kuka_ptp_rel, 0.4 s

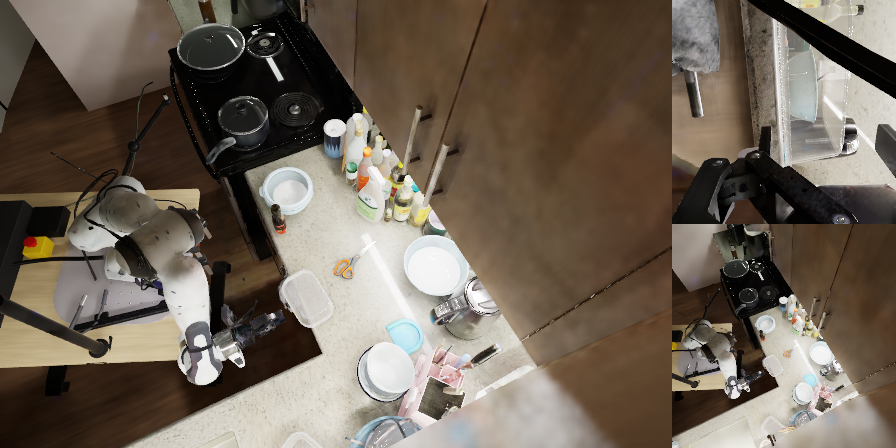R joints -33 50 -22 -126 111 75 -74, 484 -262 29, 91 41 1, 1 -4 100, 78. Camera 629 -678 1432, 3 47 -88, 100 -7 0

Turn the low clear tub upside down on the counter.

PTP_REL {A1 1.14, A2 -0.32, A3 1.14, A4 0.46, A5 1.90, A6 1.40, A7 0.63}
GRIP(23.4)
